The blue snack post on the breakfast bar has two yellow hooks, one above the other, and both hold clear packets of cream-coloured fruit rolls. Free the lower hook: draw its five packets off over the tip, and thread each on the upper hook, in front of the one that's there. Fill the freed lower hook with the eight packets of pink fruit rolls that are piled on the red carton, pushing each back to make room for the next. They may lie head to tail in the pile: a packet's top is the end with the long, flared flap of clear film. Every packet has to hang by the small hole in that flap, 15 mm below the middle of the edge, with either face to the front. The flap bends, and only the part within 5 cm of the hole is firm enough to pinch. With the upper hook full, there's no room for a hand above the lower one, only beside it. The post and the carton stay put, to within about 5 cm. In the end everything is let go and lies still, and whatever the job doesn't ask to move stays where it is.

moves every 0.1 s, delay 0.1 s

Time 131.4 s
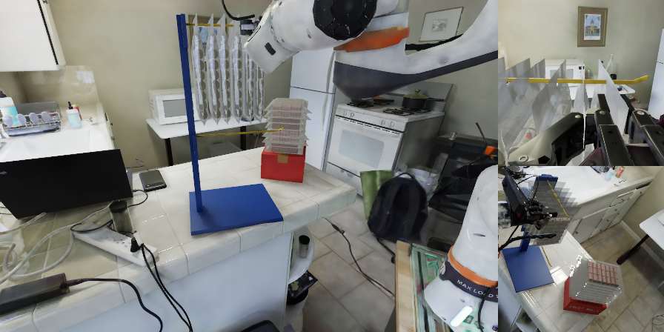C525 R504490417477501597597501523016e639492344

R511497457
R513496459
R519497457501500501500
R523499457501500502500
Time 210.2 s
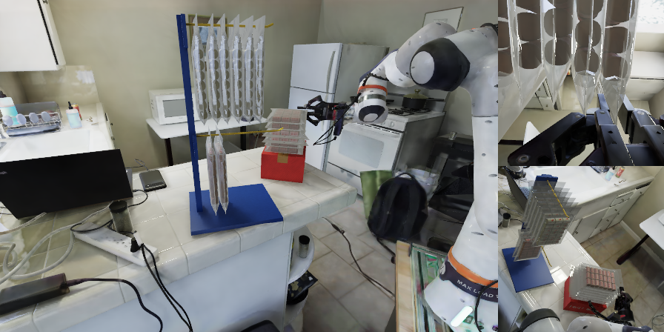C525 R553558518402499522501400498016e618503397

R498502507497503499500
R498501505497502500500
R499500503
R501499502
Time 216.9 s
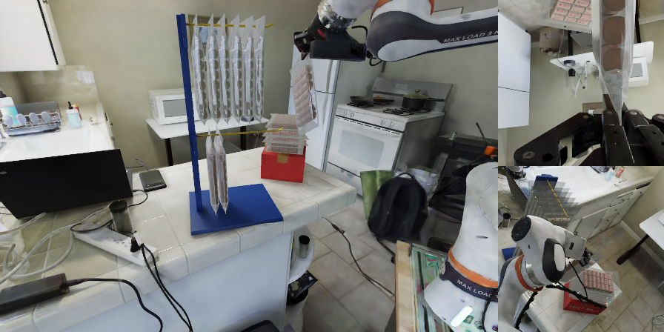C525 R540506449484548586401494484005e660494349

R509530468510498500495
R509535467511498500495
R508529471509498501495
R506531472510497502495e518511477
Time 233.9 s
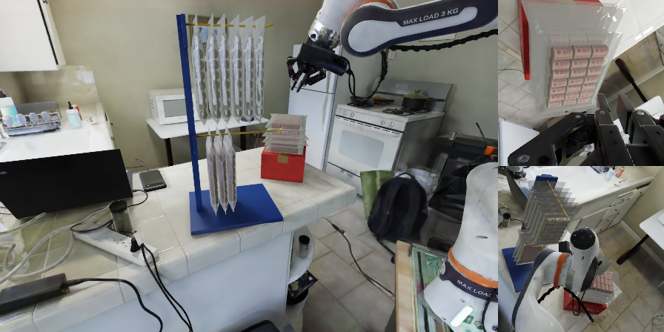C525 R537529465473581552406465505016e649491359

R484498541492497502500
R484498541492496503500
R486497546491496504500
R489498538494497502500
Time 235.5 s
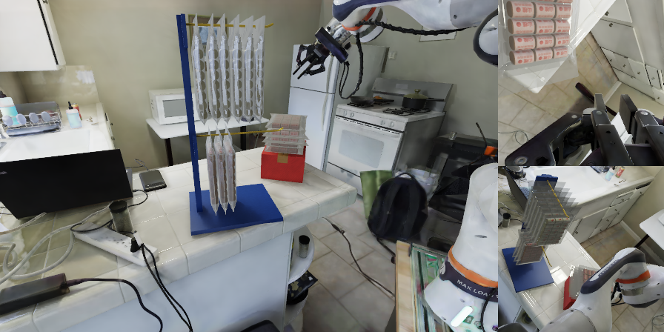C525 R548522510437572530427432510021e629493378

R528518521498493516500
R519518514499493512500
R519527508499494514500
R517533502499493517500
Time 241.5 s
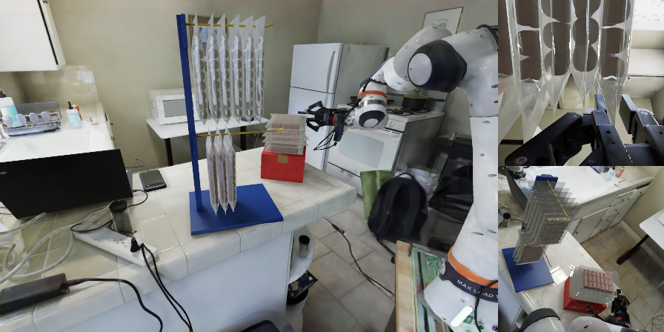C525 R553563517403498522501400499021e617504398

R496502509
R497502509
R497501509
R497501507
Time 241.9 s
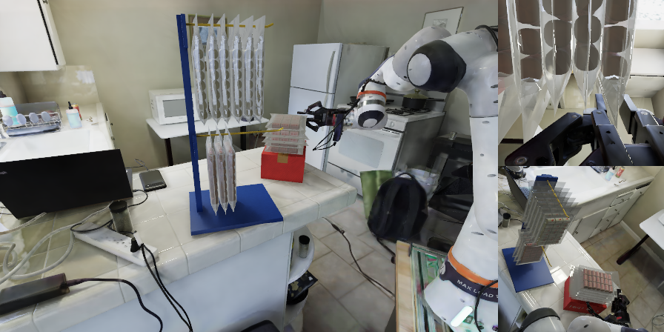C525 R553564517403499523501400499021e617504398

R498500505
R500500503
R502500502
R503500502
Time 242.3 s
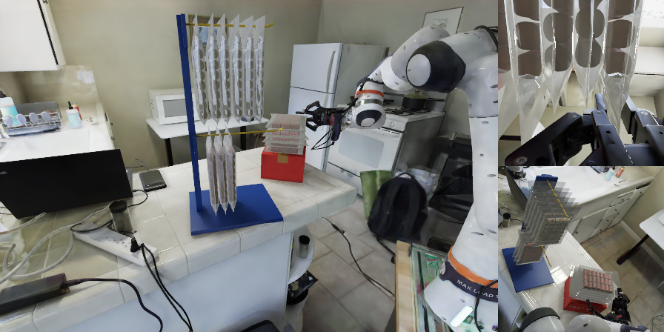C525 R551564519403500524499400499021e617504398

R502500501
hold
hold
hold
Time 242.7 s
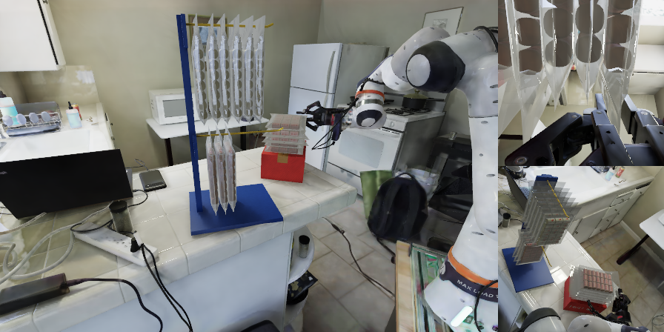C525 R552564519403500525500400500021e617504399

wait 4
R500499499500499501479
R500499499500499501479
R500499499500499501482
R500499499500499501493
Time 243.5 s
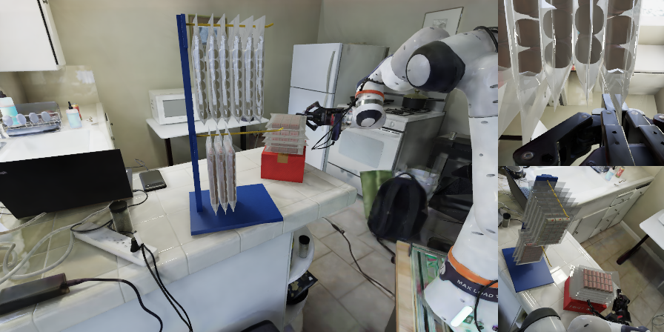C525 R552564519403500524500400500006e617504399

R500499499500499500495
R500499499500499500495
R501499499500499500495
hold
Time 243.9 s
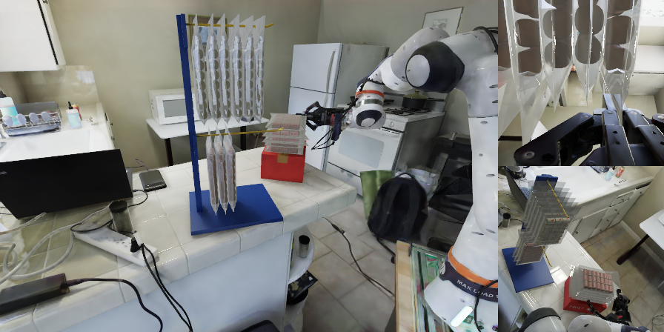C525 R552564519403500524500400500005e617505399

hold
hold
hold
R501483498505500498495
R500466498510500497495
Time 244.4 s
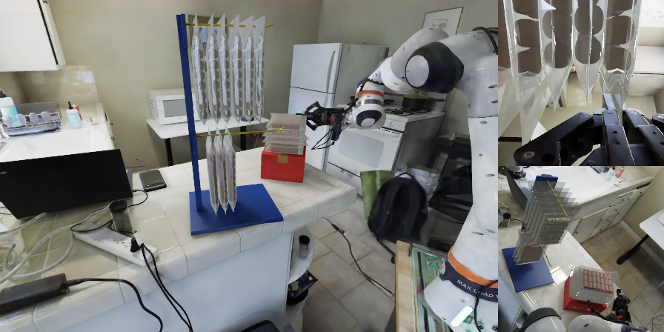C525 R552564519403500523500400500005e617504398

R500443496516501494495
R501425493521502492495
R501415490523503489495
R500411487523504487495
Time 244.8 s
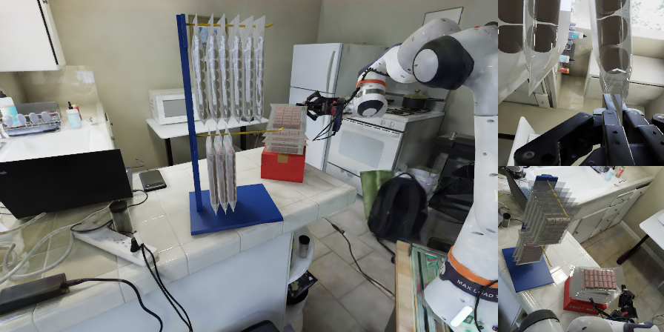C525 R551550520402502521495401487005e620502395

R498413485521505484495
R496415485520507483495
R491419487518508481495
R485422488516509480495
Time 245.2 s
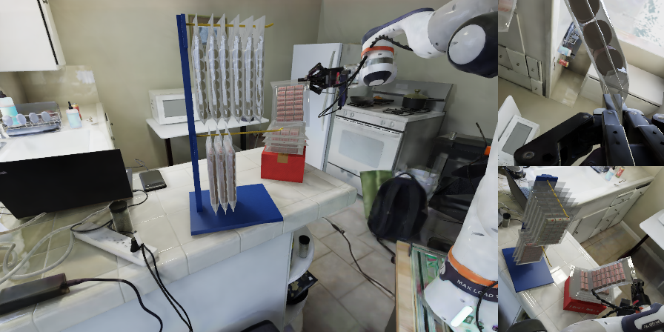C525 R550525517404514525478408467005e628495384

R474429493513511479495
R464435498511513478495
R451443504509515479495
R442448508508517479495
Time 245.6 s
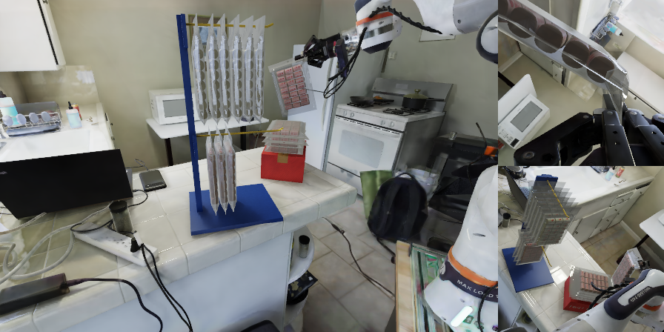C525 R544505514413533536453421459005e631493377

R441458509507517482495
R444465511507517484495
R453473511507514487495
R462476502508515486495
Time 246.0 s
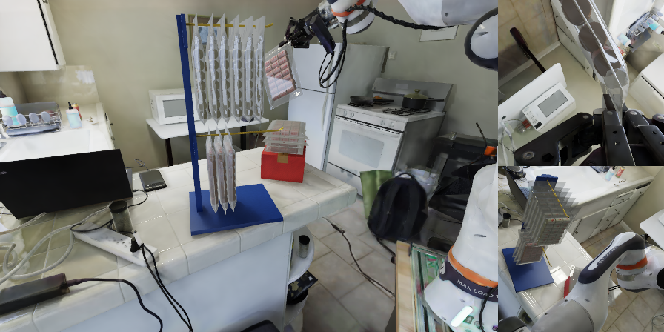C525 R527494514430550550430437466005e622494378

R469476491509516484495
R483477475510514485495
R493480462509511487495
R505485455508508488495
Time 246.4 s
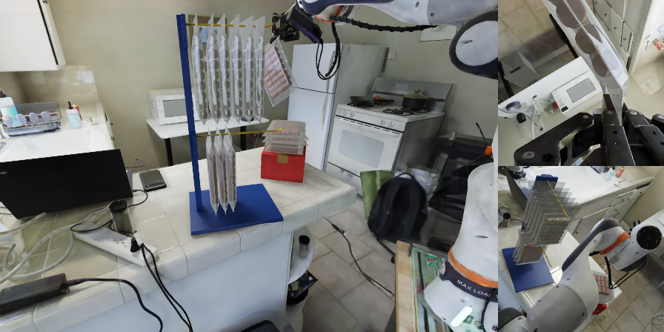C525 R520491510450557565415454474005e618495378

R516492449506505490495
R523498445505502491495
R525504442504500492495
R520506448503498494495
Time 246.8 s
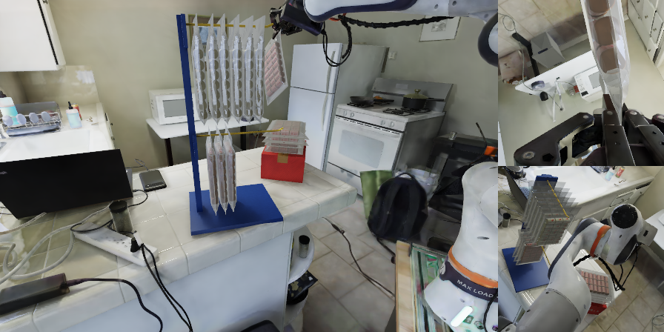C525 R525488500464558573408467481005e625493373

R518509446502497495495
R517512444503496495495
R517514441504497494495
R513512448503496495495
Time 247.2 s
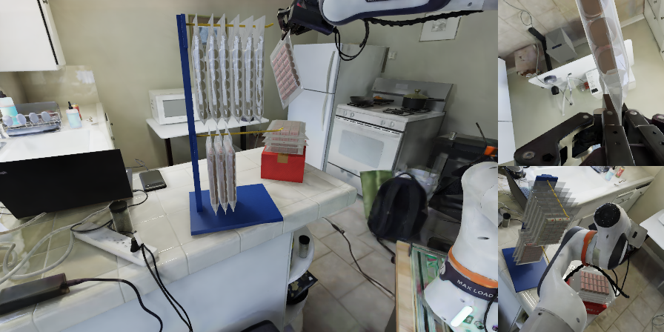C525 R531490489470558576405474483005e636491368

R514513447503496495495
R515514447504496494495
R517516445505497493495e542503472
R514515452505497494495e535504475
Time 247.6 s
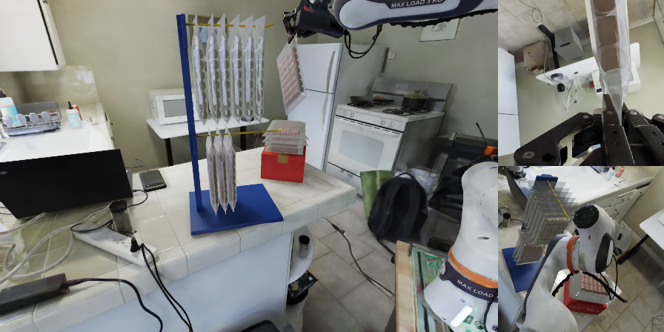C525 R535493477475557578403481483005e645491362

R514517452506497495495
R513519452507497495495
R514522449507497494495
R512519455506497495495
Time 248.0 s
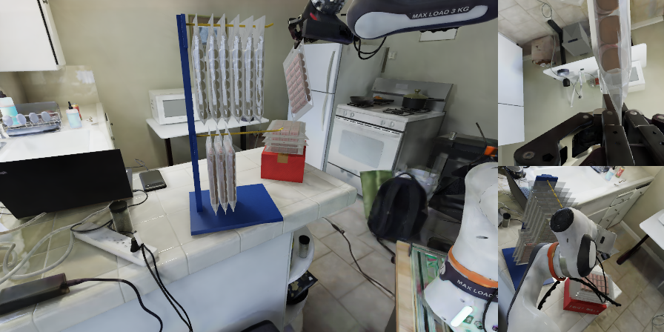C525 R538497467479555581402486484005e651492357

R511522455507497495495
R510525456508497495495
R510529453509497495495
R508525459508497496495
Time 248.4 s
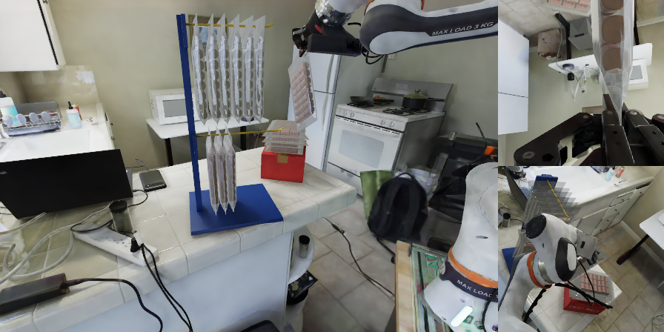C525 R540503457482551584402492485005e657493352

R508528461509496497495
R507530462511496497495
R507535461512496497495
R506530466510496498495
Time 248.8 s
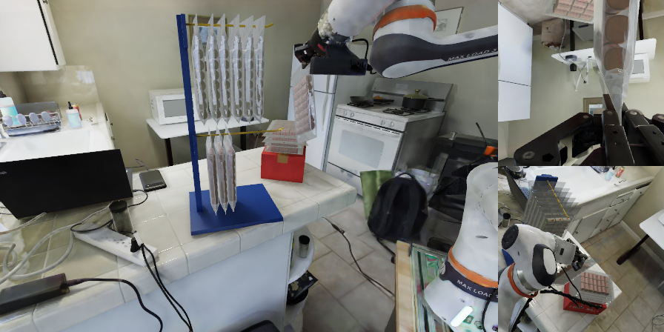C525 R541511447484544588401496485005e662495348

R505532468511496498495
R504534470512496499495
R503538469513495499495
R502533473511495499495e512509478
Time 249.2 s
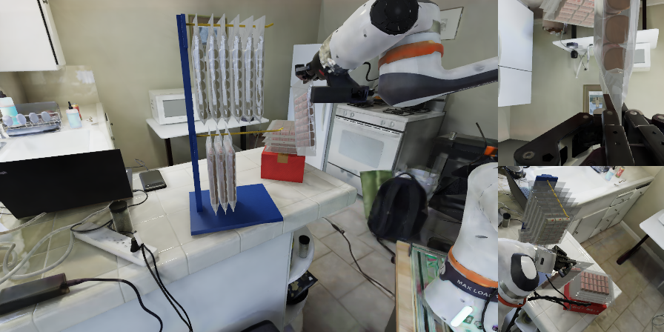C525 R541521440485535592401498484005e664496343

R501535474512495500495e508508478
R499535475513495501495
R497540474514494501495
R497534477511494500495
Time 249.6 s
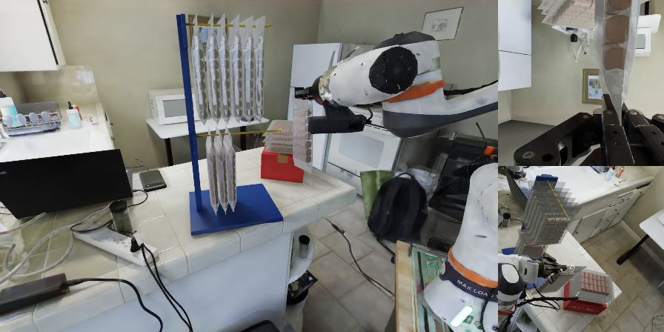C525 R540533433483522596401498483005e663497339

R494535478511494500495
R491533480512495500495
R488533481512496500495
R487533483511496500495
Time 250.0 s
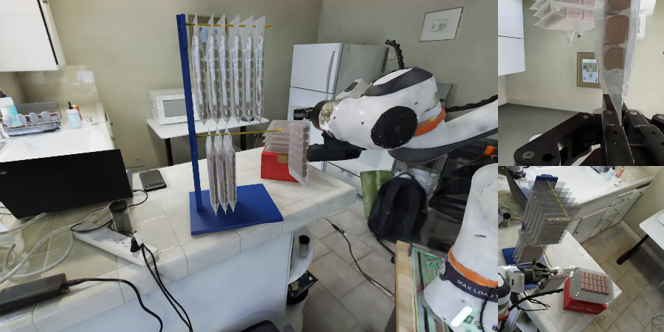C525 R538541429480512597402498481005e661497337

R489525487508496499495
R488518490506497499495
R488512491505497498495
R487508491504497498495
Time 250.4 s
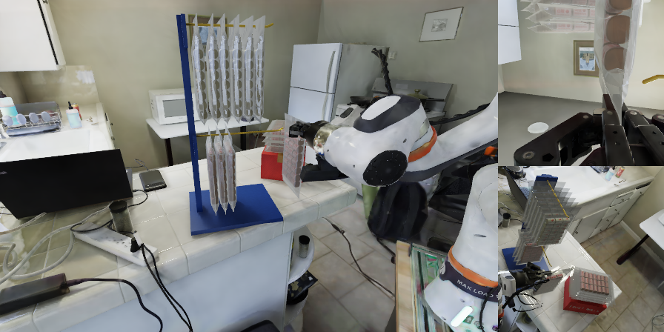C525 R535549426479505598402498479005e654495338

R487506492504497498495
R487504493503498498495
R487504493503498498495
R486504493503498498495
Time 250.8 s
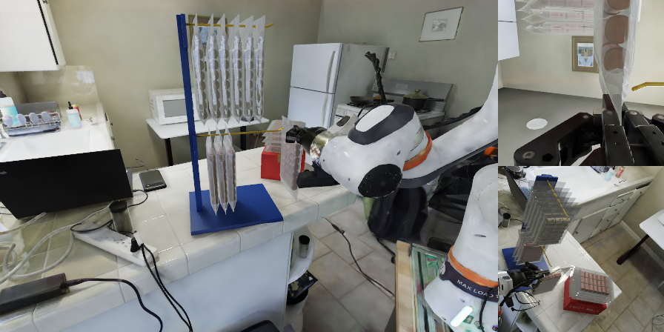C525 R533551424478502598402498478005e650493339

R486504493503498498495
R488503494502498498495
R491502495502498497495
R493500496502498497495
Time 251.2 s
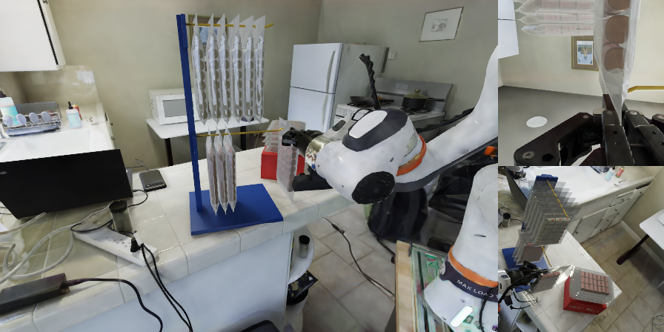C525 R530553423478501598402497478005e647493341

R495499496502498497495
R496498496502498497495
R496498495502498497495
R497499496501498498495
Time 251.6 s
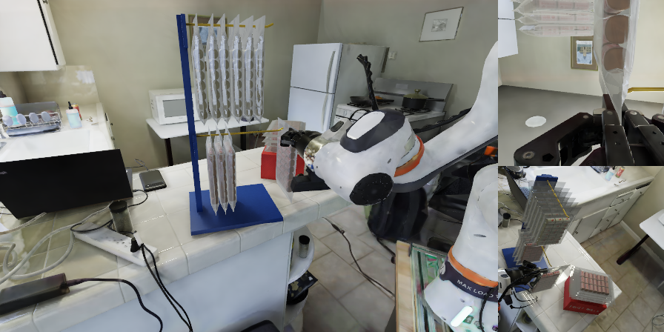C525 R529553423478500597403498478005e646492341

R499499497
hold
hold
hold
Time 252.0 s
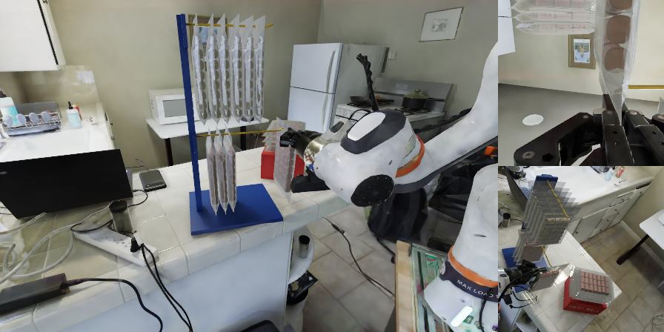C525 R529553422477500597403498477005e646493341

hold
hold
hold
hold
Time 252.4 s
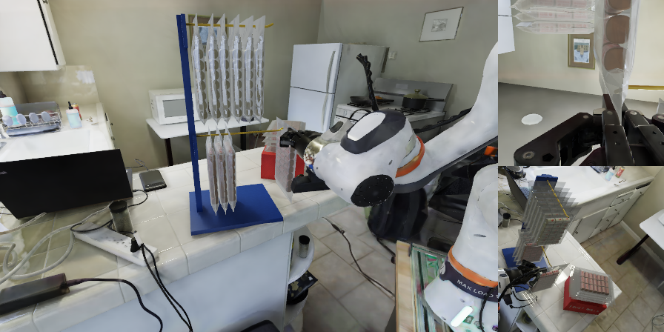C525 R529553422477500597403500477005e646493341

hold
hold
hold
hold
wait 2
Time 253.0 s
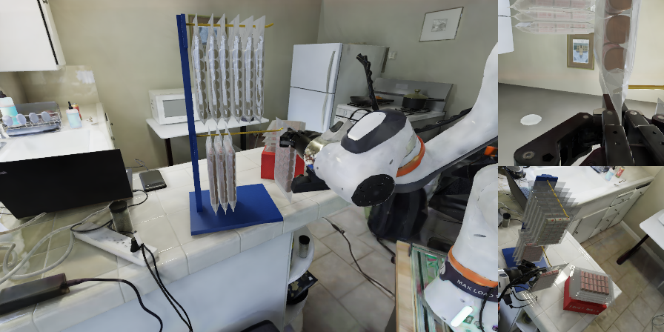C525 R528553422476500597403499476005e646493341

R502501501
R502501501
R501502501
hold
